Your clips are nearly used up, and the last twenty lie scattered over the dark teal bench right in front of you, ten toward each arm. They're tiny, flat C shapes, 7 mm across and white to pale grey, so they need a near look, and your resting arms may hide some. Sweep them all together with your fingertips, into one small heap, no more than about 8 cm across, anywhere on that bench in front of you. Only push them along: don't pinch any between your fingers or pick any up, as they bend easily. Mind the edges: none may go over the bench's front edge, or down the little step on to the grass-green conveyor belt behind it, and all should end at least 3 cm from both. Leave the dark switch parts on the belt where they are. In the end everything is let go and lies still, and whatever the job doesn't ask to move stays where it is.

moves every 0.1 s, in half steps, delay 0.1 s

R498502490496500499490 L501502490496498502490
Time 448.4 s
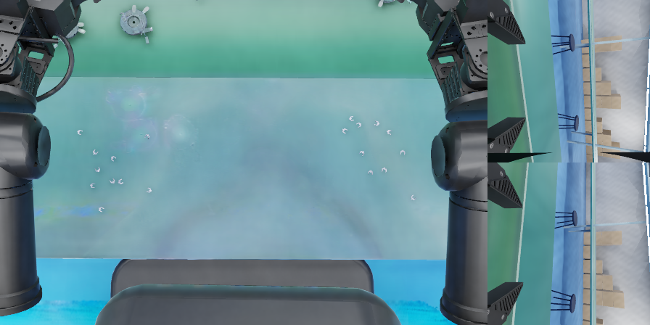C581 R558673363487526596599500514108e566670215 L443673365520524595598501480108e425673219

R496506480491502498490 L502506480492498503490
R492512458483504495491 L507510457485496505492e471496479
R486518438476506494500e533494482 L509516437476494508495e466494475
R476522410467508492500e526496486 L513522409465492511500
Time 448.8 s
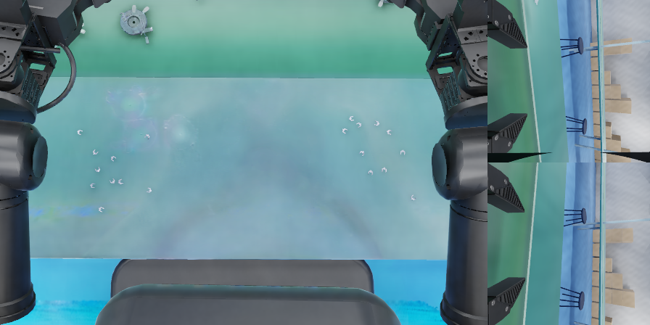C581 R557675357490535593599500511098e566670214 L443676359516534593599502483099e423673217

R475530391458508486500 L518524389459490512500
R468526384456508489500 L520520383457490512500e531506507
R467520388457508491500 L519518385457490512500e511502521
R471514392460510490500 L508510388461488513500
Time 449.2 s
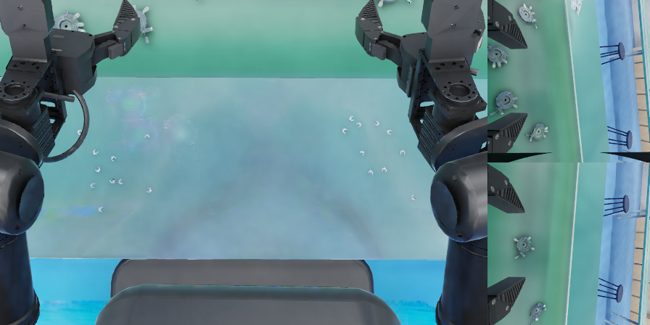C581 R553683333501563578600493505097e565670214 L447683337506562579599505489098e424673216

R487508440474506493500e563486547 L492514420471490514500
R497520411461510489500e648458554 L492524387457488517500e381462541
R503530372447516487500e841304619 L495526357446486521500e201324590
R503530384450512489500e821302618 L487528372450488519500e216322588
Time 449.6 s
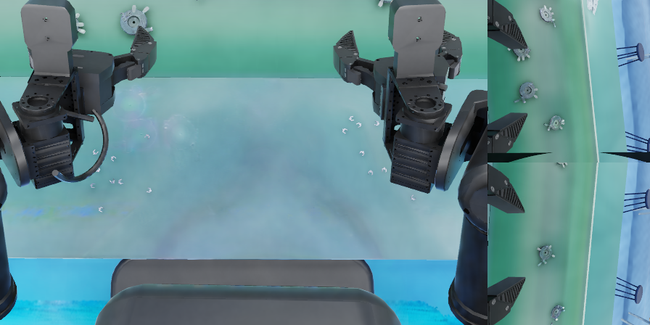C581 R545682326502569572600492504097e572666221 L452683329502568573599507491098e415669223

R539582324424524476500e802206674 L458578323425478526500e224230638
R572618292406534466500e710172703 L437606302412470534500e302190674
R600626269399542456500e624176705 L420608288408464541500e384190686
R642638250390554445500e560188696 L388616270402454548500e443198681
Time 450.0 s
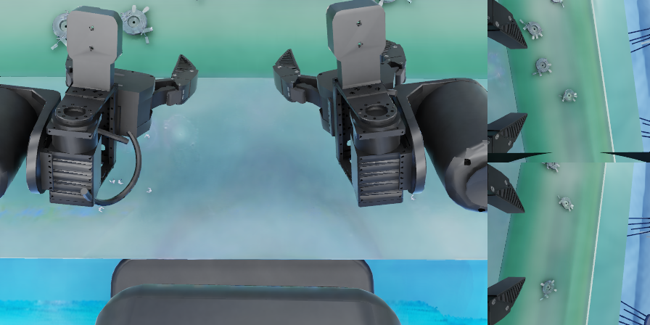C581 R523678315490577563598498518097e601645242 L468680315507579561598505482098e386646241

R671642239384564434500e516228672 L350626255392442559500e482222665
R696634254389568428500e493272640 L320624264397438565500e500258639
R704620277399566424500e478318610 L304616282403436571500e516296613
R689588329422558431500e474362579 L303596325420440570500e519334583
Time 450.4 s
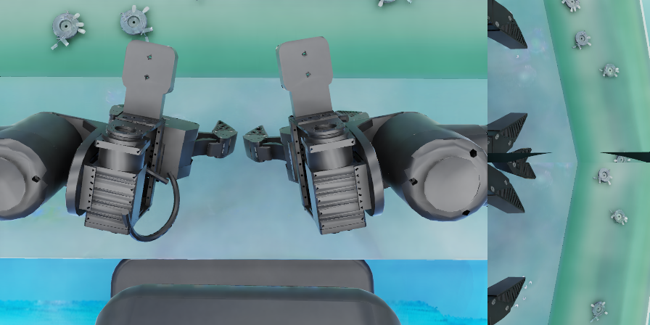C581 R520691288499595530599496515097e603623263 L475689292504594533598503480098e384625261

R640548392451540447500e474406552 L330564374443452559500e522376558
R564510472488514475500 L384528437473472541500e513424531
R509498502 L463504490496494513500
hold
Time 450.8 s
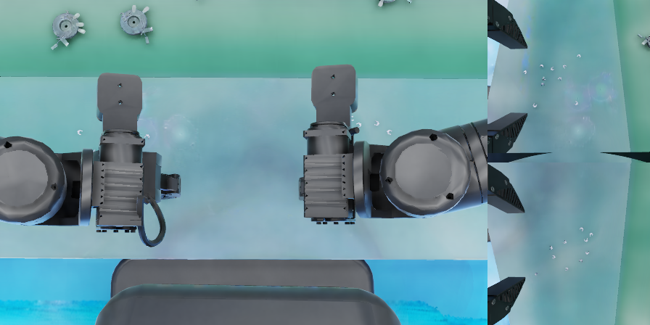C581 R540699270529596499596471498097e600607272 L452699272472596501596528499098e387607271

hold
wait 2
R503504503499494501500 L497502503499504499500
R506506505497490506500 L495504506498508496500
R516514515496482510500 L485510516498516493500
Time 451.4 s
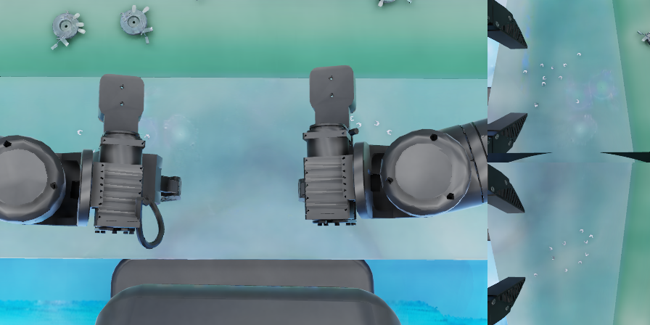C581 R540699270528596500596472502097e600606271 L453699272473596501596527496098e387605270

R524518522495476514500e530450482 L480516525495524490500e482454487
R535526530494464519500e540446471 L472522537494532486500e478448480
R547530540494454522500 L462524547495538485500
R553534540493454523500 L457528547494540483500
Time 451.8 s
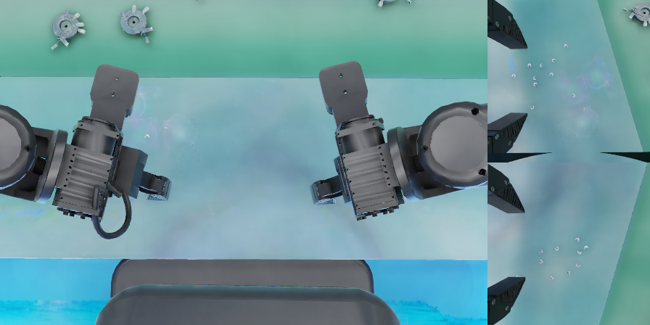C581 R543704274514599500595486526097e607599267 L450703277483599501595516473098e382599267

R550534540493456523500 L460528547492542482500
R543528534494462519500 L460528547492540482500
R537522528495470514500 L460526547494540483500
R525514517496480510500 L468522541495534485500
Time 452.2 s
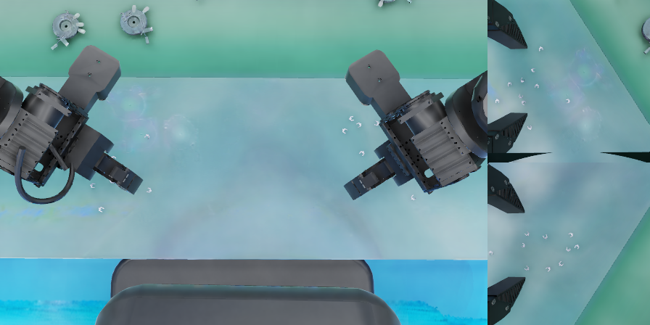C581 R551711281498600497583503556097e613596261 L443709285498600498582500443098e379597263

R518508513499490507500 L476516535495526487500
R506502505 L484512521497516492500
R504500504 L489506515498510496500
L496504504
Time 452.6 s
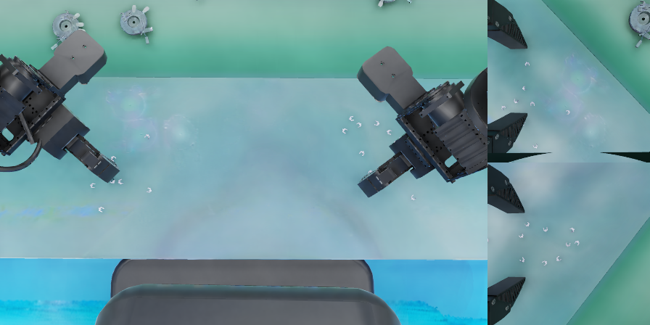C581 R554713283494600495578508562097e614596259 L439712290506600495571492430098e379597263

L497502506
hold
hold
hold
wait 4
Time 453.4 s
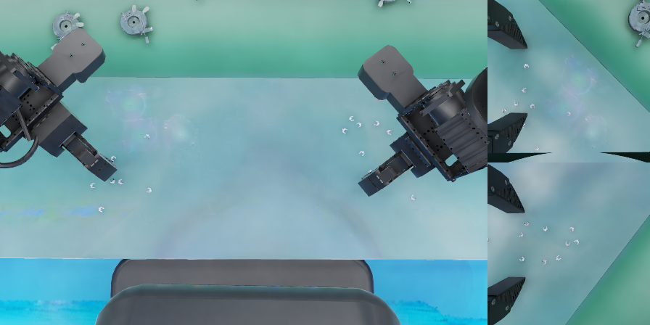C581 R554713283494600495578508561097e614596259 L438712291506600494570492429098e380597264

R497506500 L506506500
R494514500500502500500 L510514501
R493516499 L507514501
R497514497 L500512500
R500512497 L499510501
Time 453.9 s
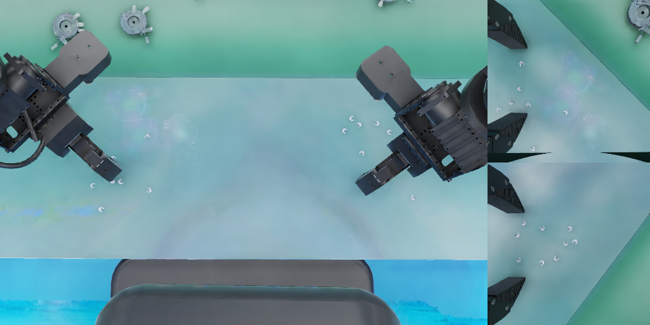C581 R553714283493600496579508561097e613597260 L440714291506600494570491429099e381598265

R498510496 L497510500
R498508496 L497510500
R498506496 L496508499
R500506497 L496506499
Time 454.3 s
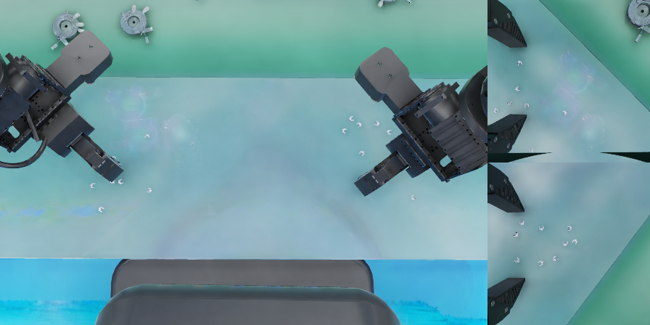C581 R553715283494600496579508561099e613597260 L440715291507600494569491429102e381598265

R500506497 L496506499
R500504497 L496506499500498500506
R500504497 L496506499
R500504497 L496506499
R500506497 L496506499
R500506497 L496506499
R500500497 L496502499
R500496497 L496496499
R495496493 L496498499
R490498491 L494500497
R477500481 L497500497
R465502473 L497500497
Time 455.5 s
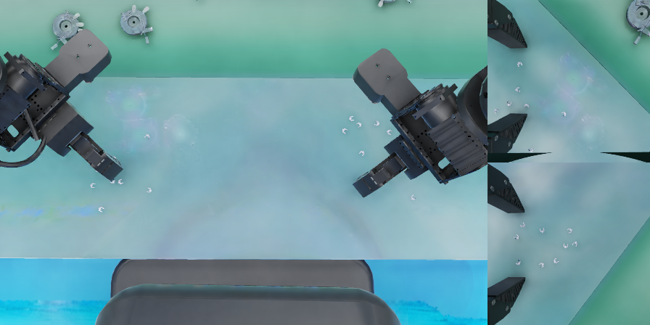C581 R552715282494600496579507560098e613598260 L440715292507600494570491429100e381598265

R449502467497514500500 L497500497
R438502467497530500500 L497500497
R428502472499536501500 L497502497
R424502474499538501500
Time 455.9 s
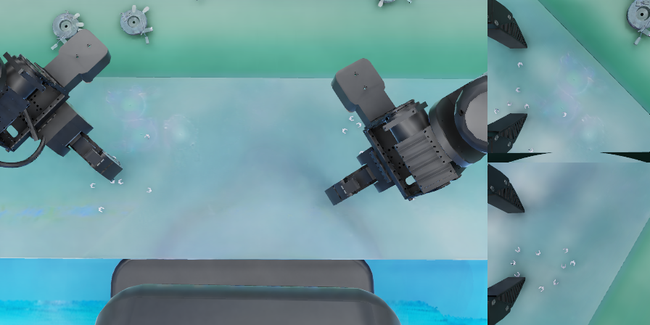C581 R542715278494600497588507548098e610601263 L440715292507600495570491429100e380598265

R422502475499530501500
R424502474497522500500e467546524
R422502475497516500500e461548524
R420502475497514503500
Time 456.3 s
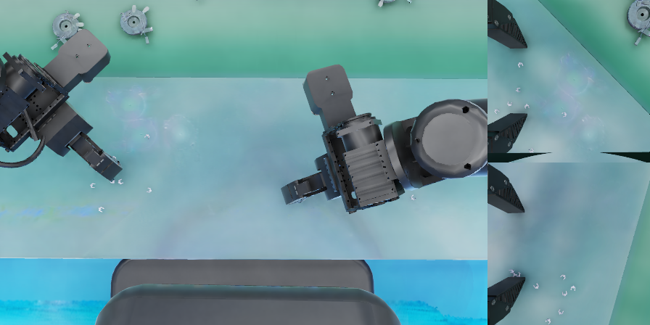C581 R528715275494600498596507528098e604607268 L440715292507600495570491429100e380598265

R420502478499512501500
R421502479499510501500
R420500478499506501500
R423500481500506500500
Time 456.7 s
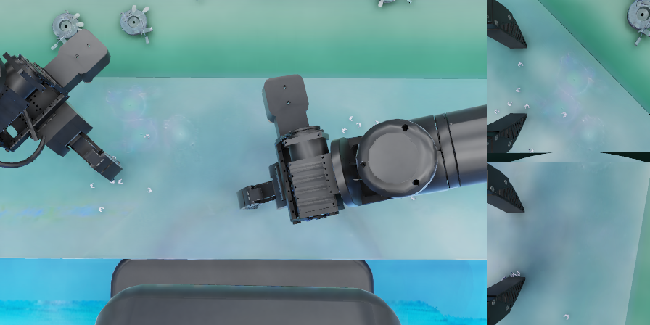C581 R512715272493600499598508519098e594615274 L440715292507600495570491429100e380598265

R423500484499504501500
R426502483497504500500e438540514
R437500489e445534509
R444500484
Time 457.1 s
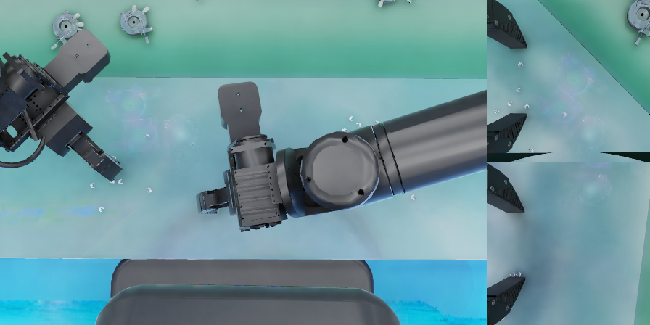C581 R498715270493600499598507516098e582621278 L440715292507600495570491429100e380598265

R464500489
R477502493
R490502496
R496500496
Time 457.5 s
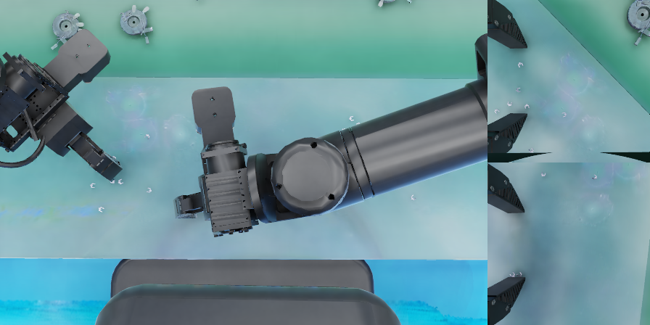C581 R491715268492600499598508516098e576624279 L440715292507600495570491429100e380598265

hold
R498500496
hold
hold
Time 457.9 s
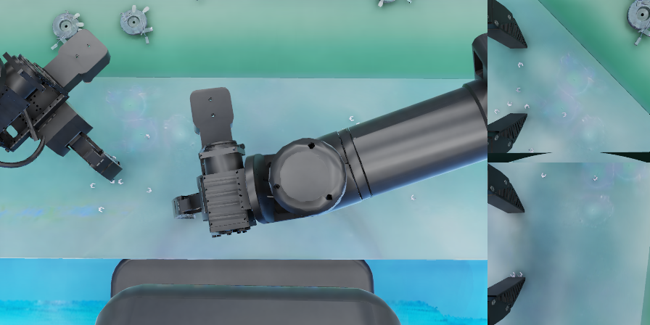C581 R491715268493600499598508516098e576624279 L440715292507600495570491429100e380598265

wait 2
R510490504500498500500 L503500494
R520482508500496500500 L507500490
R546480523501490501500 L518500481499502501500
R566482531501484501500 L527500473500504500500
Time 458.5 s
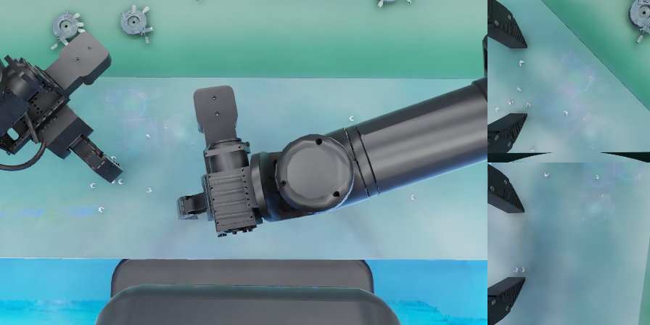C581 R494713268492600498598508519098e579622279 L440715290506600495570492429100e380598265

R600490545501478499500 L542500468500490500500
R618496551501474499500 L552500467499474499500
R629500561503474497500 L556500475499462499500
R629500561503474497500 L559500480500454500500
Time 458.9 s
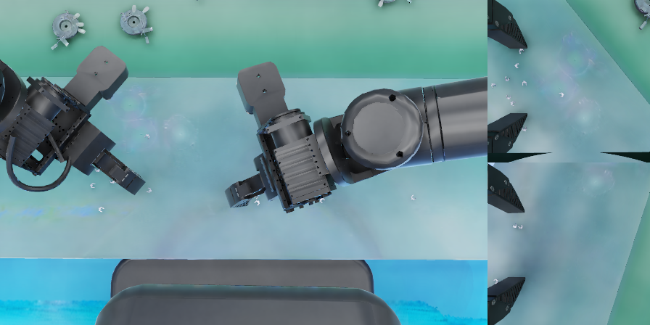C581 R512711276492600496593509536098e594612275 L448715285506600495579492439099e381600265

R630498559501474499500e569466455 L564500480501464499500
R630498559501474499500e560474452 L570500474500476497500e513534512
R606502551501480499500 L574500473499484499500e523536519
R587504541501484499500 L577500473499488499500
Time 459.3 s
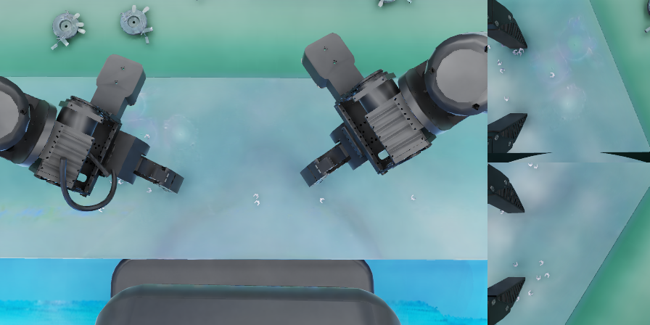C581 R537712286493600495584509554098e606605267 L460715281507600498592493461099e383605267

R556508527501488499500 L577498473500492497500
R539508520501494499500 L574498473500494497500
R517510508 L572498474500494497500
R510512504 L573498477499494499500
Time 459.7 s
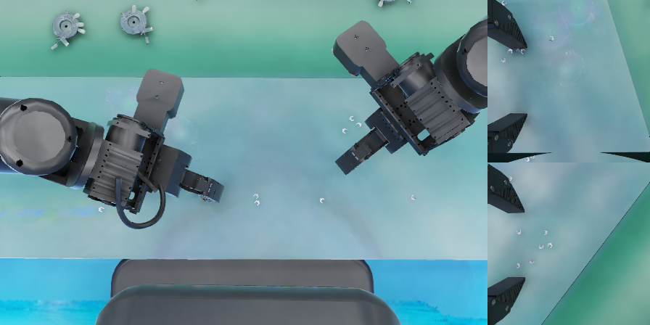C581 R547713291494600495579508561098e609603265 L474715277507600498594493468100e390611273

R503510500 L574498478499496499500
R501510499 L576498480500496497500e551540522
R503506500 L574498481e552542518
R504504498 L574498481500496497500
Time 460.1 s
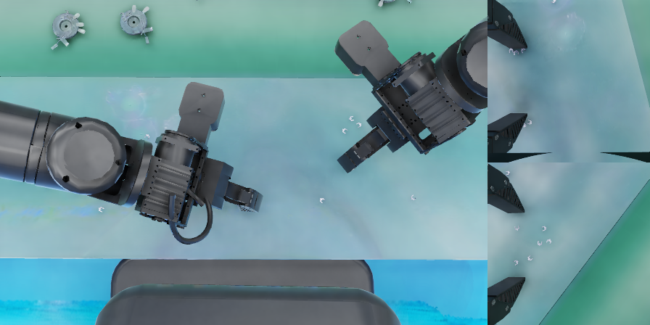C581 R548715291494600495579508561098e609604264 L487715272507600498595493471099e400617278

R503502500 L573498483
L569498484
L559498486
L549498491
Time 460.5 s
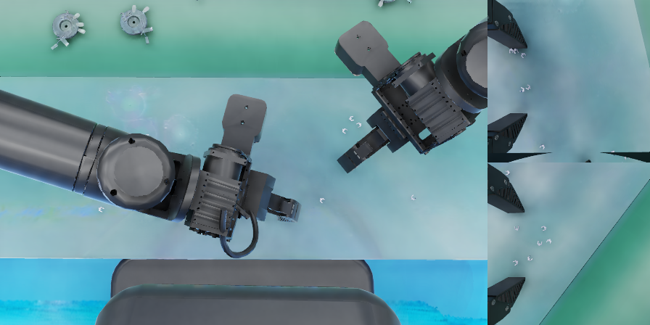C581 R548715291494600495579508561098e609604265 L500715268508600498596492473099e411623281

L534498496
L524498498
L513498501
L507498501
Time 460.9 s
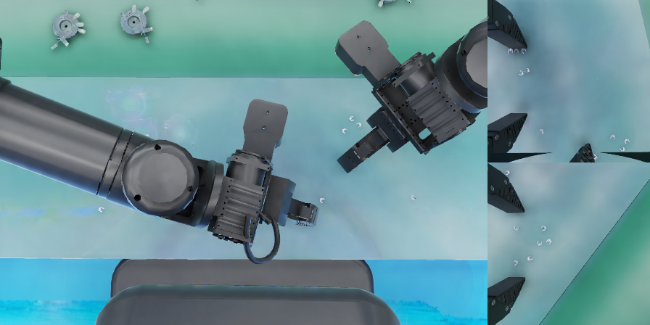C581 R548715291494600495579508561098e609604265 L505715267508600498596492472099e417625283

L506498503
L506498503
L506498503
L506498503
L504498501
hold
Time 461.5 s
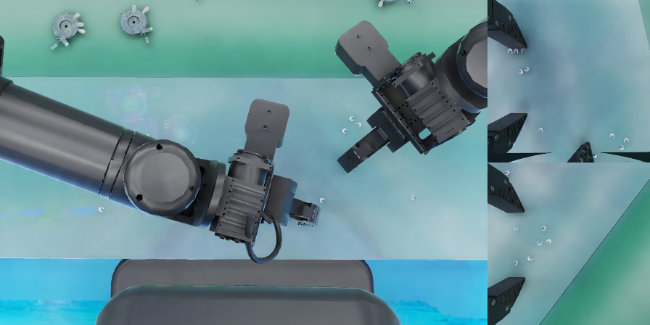C581 R548715291494600495579508561098e609604265 L506715267508600498596492473099e417625283

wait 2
L501500499500498500514
hold
L500500500500500500496
L500500500500500500495
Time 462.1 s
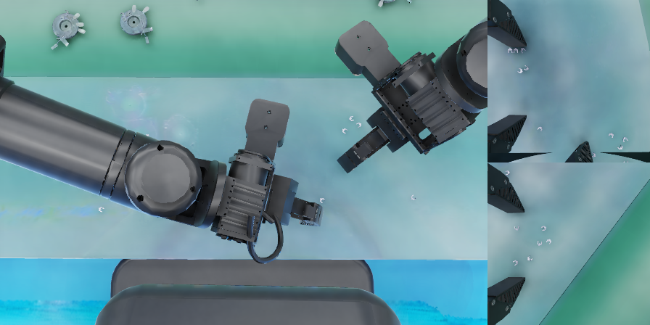C581 R548715291494600495579508561098e609604265 L506715267508600498596492473104e417625283

L500500500500500500494
hold
hold
hold
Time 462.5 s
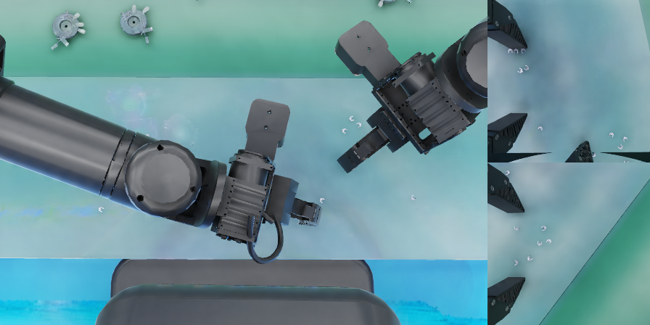C581 R548715291494600495579508561098e609604265 L506715267508600498596492473099e417625282

hold
R498500496 L489490500
R494500492 L477480501
R481500480 L449480502
R469500472500496500500 L428482502
R456500462500500500500 L394492500
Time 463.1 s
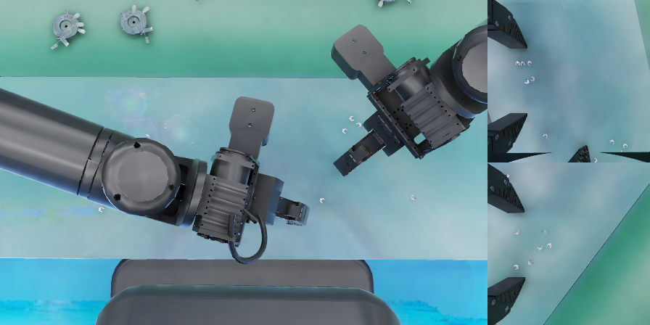C581 R546715289494600495579507561098e608604265 L500712267508600498596491473099e409622280

R446500459499506501500 L374498498
R439502457499512501500 L363500496
R435502462499520501500 L365498496
R432500462499520501500 L365500499
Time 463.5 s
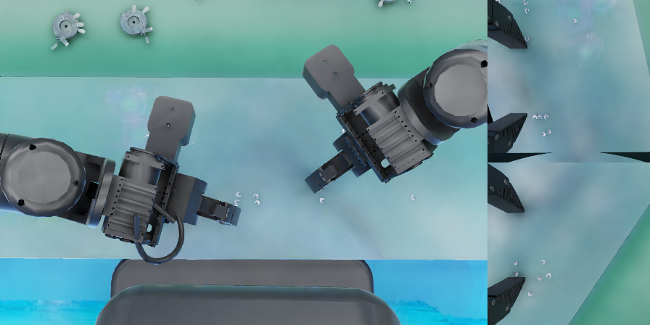C581 R535715283494600497584507555098e605607267 L475711267509600498596491473099e387615268

R430500463499520501500 L364500500499496501500e402474373
R429500465499516501500 L387504499e430486387
R429500468499514501500e465544514 L411508503
R426500468499510501500e461546513 L441510503
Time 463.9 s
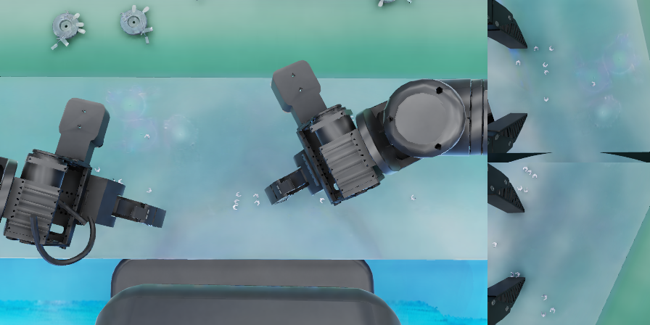C581 R522715277494600498590507542098e600613270 L450711267508600498596491474099e370609247

R425500467497510503500 L461512505
R426500468497508503500 L482514499
R428500469497506500500 L490514499
R429500471 L497512497
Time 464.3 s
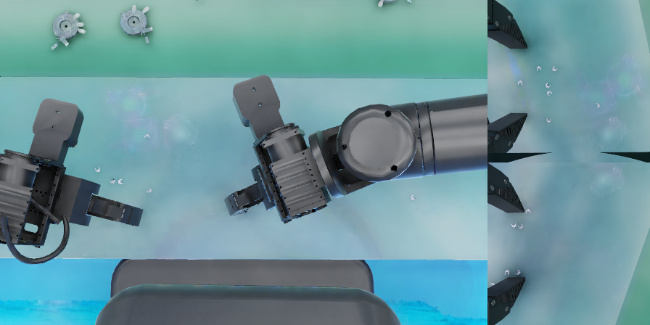C581 R507715272493600498593507535098e591621273 L444714268508600498596492474099e367609241

R432500473499502501500 L499510499
R444500478 L499506499
R452500481 L499504499
R468500487 L499504499
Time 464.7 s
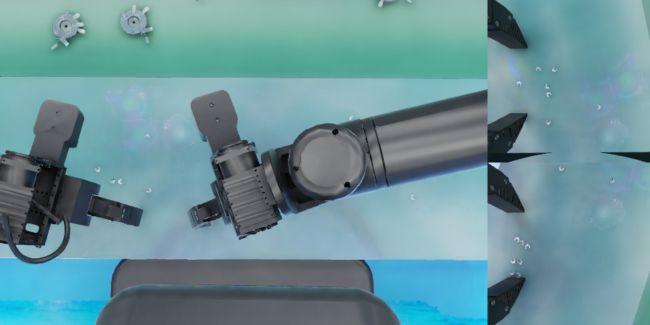C581 R495715267493600497594508534098e581626276 L444715268508600498596492474099e367609241

R480500490 L499504499
R491500495 L499504499
R497500497 L499502499
L499502499
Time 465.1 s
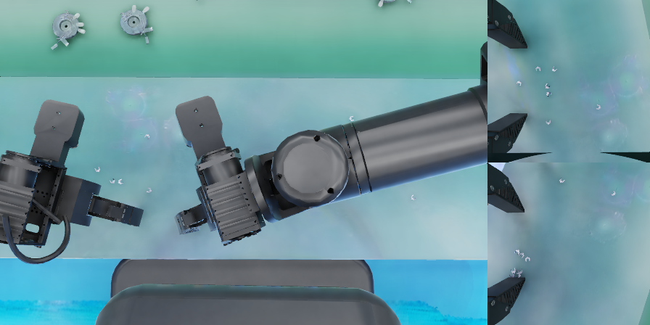C581 R492715266493600497594508534098e577627277 L444715268508600498596492474100e367609241

hold
L499502499
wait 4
R509490505500502500500 L502498510500492500500
R519480512 L505496521500484500500
R544478532503506500500 L514498535500474500500
R564480545503508500500 L525502547500466500500
